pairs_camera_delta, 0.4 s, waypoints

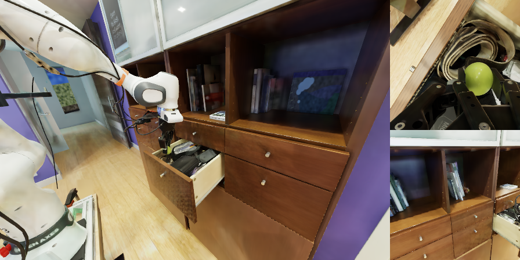R -142 96 636, -11 92 39, 16 -37 92, 36. Camera 188, -8 -93 -36

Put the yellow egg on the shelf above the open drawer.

position x=+21 y=-125 z=-26 rotation rx=+5.4 ry=-12.6 rz=-25.0 grip=-36
